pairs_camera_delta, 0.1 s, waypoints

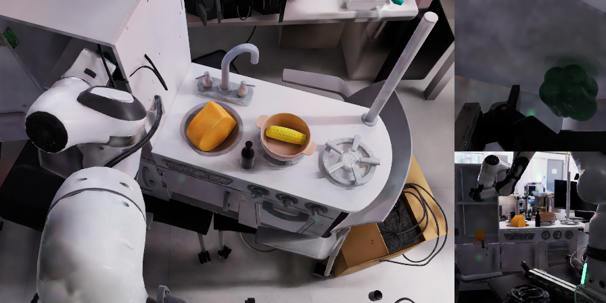R -274 -194 903, 0 -48 88, -98 17 9, 86. Camera 904, 0 -45 -89

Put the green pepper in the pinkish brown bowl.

position x=-10 y=-8 z=+11 rotation rx=+0.6 ry=-1.4 rz=-1.3 grip=-1
